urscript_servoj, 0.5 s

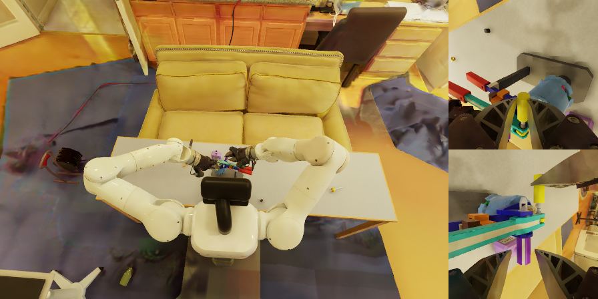R joints 40 -63 -72 -112 4 -18 -13, 415 1 382, 18 69 -70, 18 68 71, 26. L joints -33 -26 54 -119 35 -34 -7, 348 64 376, 9 -63 -77, 18 77 -61, 12. Camera -164 -8 1500, 49 3 -87, 6 -100 0
servoj([0.6979, -1.0923, -1.2598, -1.9480, 0.0705, -0.3104, -0.2321]) # right
rq_move(176) # right
servoj([-0.5803, -0.4493, 0.9508, -2.0819, 0.6189, -0.5878, -0.1242]) # left
rq_move(219) # left

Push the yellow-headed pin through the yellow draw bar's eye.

servoj([0.6641, -1.1084, -1.2447, -1.9316, 0.0743, -0.2919, -0.2380]) # right
rq_move(172) # right
rq_move(255) # left
